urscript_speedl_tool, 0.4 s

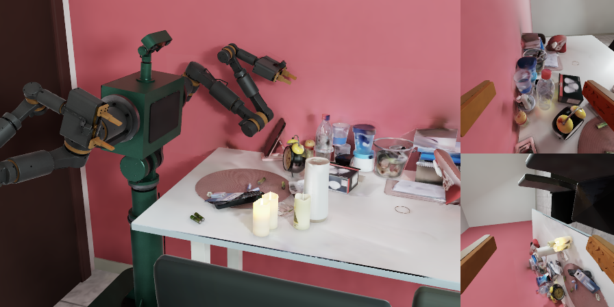R -321 446 1370, 87 37 -34, -34 93 13, 72. L 247 450 2109, 86 39 -33, -37 4 -93, 72. Camera 814, 0 34 94, 100 0 0

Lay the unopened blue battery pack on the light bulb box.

speedl(in_tool([0.000, 0.000, 0.000, 0.00, 0.00, 0.00]), a=5) # right
rq_move(0) # right
speedl(in_tool([0.000, 0.136, 0.064, -0.21, -0.24, 0.85]), a=5) # left
rq_move(0) # left
